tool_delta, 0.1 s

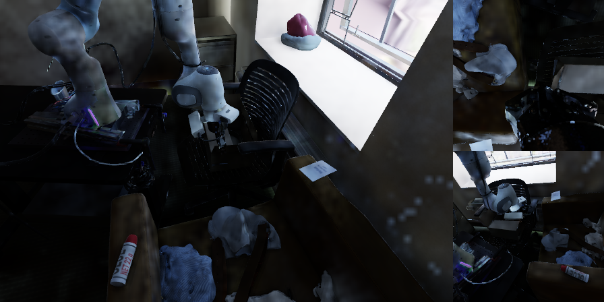R -13 676 735, 15 99 -6, -21 9 97, 0. Camera 868, 0 68 73, 100 0 0

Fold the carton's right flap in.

R497514490500500500499
